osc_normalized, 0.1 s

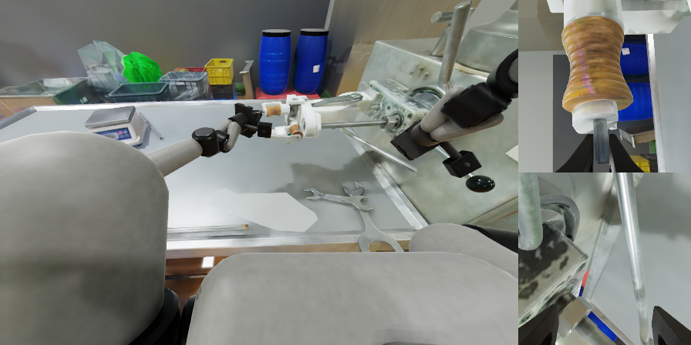R 433 -359 295, 57 -44 -69, -21 74 -64, 54. L 627 57 290, 80 -60 -8, -6 4 -100, 9. Base. Camera 64 59 566, 70 0 -72, -1 -100 0

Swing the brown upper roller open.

[0.000, 0.000, 0.000, 0.000, 0.000, 0.000, -0.22, 0.024, 0.003, 0.000, -0.002, -0.003, -0.014, 0.92, 0.000, 0.000, 0.000]
